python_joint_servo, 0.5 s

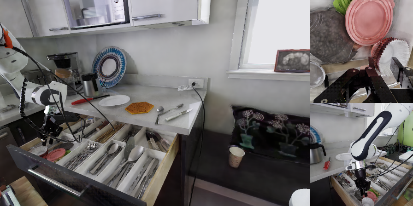R joints 27 14 13 -135 18 128 -77, 285 320 -88, -43 3 -90, -88 -22 42, 33. Camera 86 -599 412, 74 56 -39, 58 -81 -6
arm.servo_j([0.479, 0.240, 0.219, -2.350, 0.321, 2.242, -1.338])
arm.gripper.move(0.033)

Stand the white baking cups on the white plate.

arm.servo_j([0.486, 0.241, 0.218, -2.348, 0.338, 2.253, -1.352])
